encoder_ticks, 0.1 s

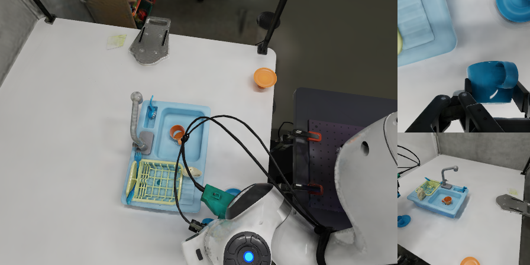R joints 10 26 14 -134 -29 164 -25, 468 251 147, 10 3 -99, -97 24 -9, 52. Camera 513 174 829, 5 -31 -95, -99 -15 0
2162,2346,2213,521,1723,3911,1766,52

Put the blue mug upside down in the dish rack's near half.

1860,2369,2422,485,1844,4021,1516,12
